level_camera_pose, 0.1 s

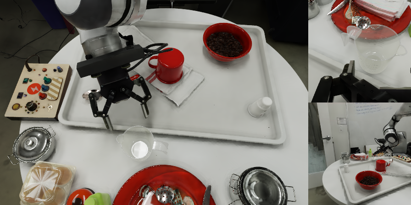R -63 470 179, 30 60 -74, -93 2 -36, 84. Camera 557, 0 89 45, 100 0 0
R484617295530560426407502464084

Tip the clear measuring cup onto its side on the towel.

R485617297528561426407500464084
